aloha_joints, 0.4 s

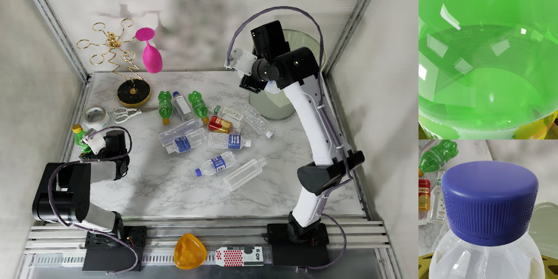R joints 27 102 130 -75 8 -50, 398 -136 377, 66 17 -73, 73 -36 58, 57. L joints -1 86 23 22 -56 -26, 299 432 89, 45 81 -38, 83 -54 -15, 56. Camera -164 -10 951, 50 0 -87, -1 -100 -1
[-0.018, 1.496, 0.400, 0.377, -0.977, -0.456, 0.60, 0.477, 1.781, 2.275, -1.310, 0.133, -0.881, 0.61]

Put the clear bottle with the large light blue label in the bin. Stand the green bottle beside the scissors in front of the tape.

[-0.049, 1.905, 0.319, 1.144, -1.194, -0.420, 0.16, 0.335, 1.891, 2.420, -1.134, 0.055, -0.888, 0.18]
